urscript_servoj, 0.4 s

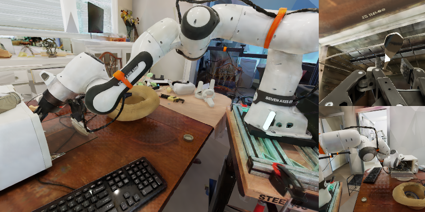R joints 0 82 33 -59 -46 176 0, 813 365 98, 56 44 -71, -63 78 -1, 36. Camera 264 665 421, 24 -88 -41, -95 -30 8
servoj([0.0077, 1.4319, 0.5750, -1.0340, -0.7976, 3.0705, -0.0066])
rq_move(152)

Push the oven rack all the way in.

servoj([-0.2450, 1.2983, 0.7154, -1.4108, -0.8844, 3.1179, -0.1531])
rq_move(177)
